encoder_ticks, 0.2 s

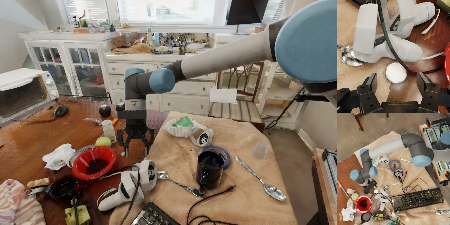R joints -181 -40 63 -95 -66 -129, 715 222 63, -28 42 -86, 83 56 0, 58. Camera 383 529 502, 45 -72 -52, -85 -53 -1
-12,1591,2765,971,1301,582,58

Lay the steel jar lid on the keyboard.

-5,1596,2785,944,1303,590,58
